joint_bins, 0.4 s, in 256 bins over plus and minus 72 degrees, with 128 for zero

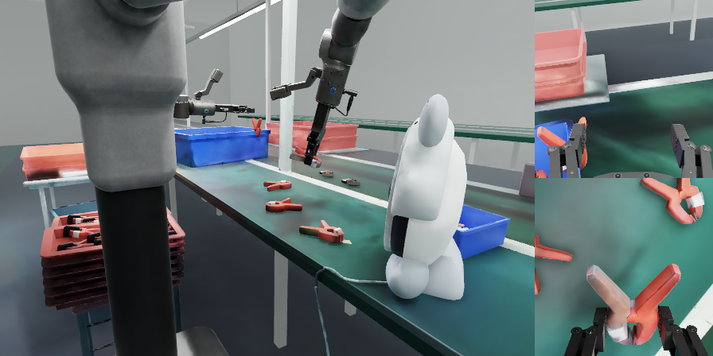R joints 101 34 -112 -95 26 10 59, 402 -57 111, -4 30 -95, 76 63 17, 42. L joints 60 77 -32 -104 -69 -23 4, 494 455 218, 99 -9 -5, -10 -99 -10, 71. Camera -93 -682 242, 50 84 -23, 86 -51 0

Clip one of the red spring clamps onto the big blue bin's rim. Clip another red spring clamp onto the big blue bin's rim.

110 126 143 143 152 103 120 0 135 122 128 118 141 116 110 255
